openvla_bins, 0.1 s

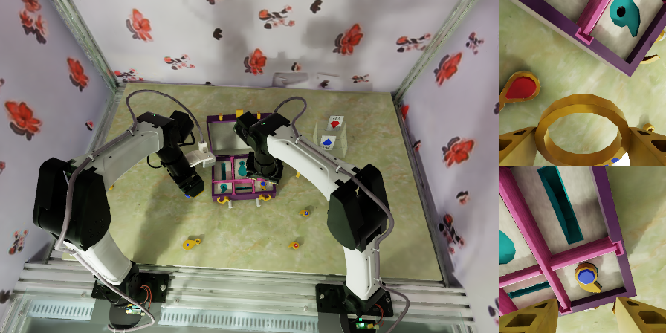R 42 35 770, 1 46 89, 97 21 -12, 37. L -172 58 766, 23 62 75, 58 53 -62, 60. Camera 784, 1 -47 -88

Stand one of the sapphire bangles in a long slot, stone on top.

118 118 111 137 125 131 95 131 122 126 112 119 103 137
